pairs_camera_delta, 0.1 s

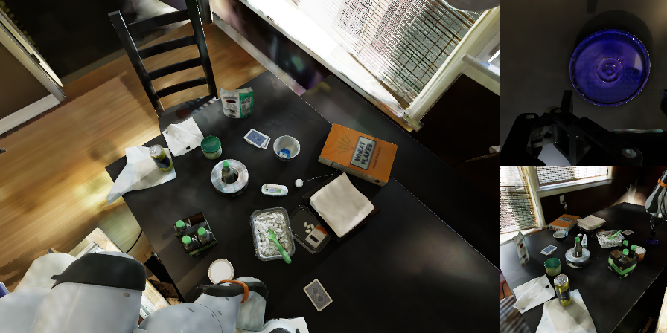R 71 535 876, 2 45 89, -86 -45 25, 88. Camera 1065, -1 -45 -89

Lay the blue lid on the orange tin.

position x=+4 y=+3 z=+4 rotation rx=+0.0 ry=-0.5 rz=-0.1 grip=+1
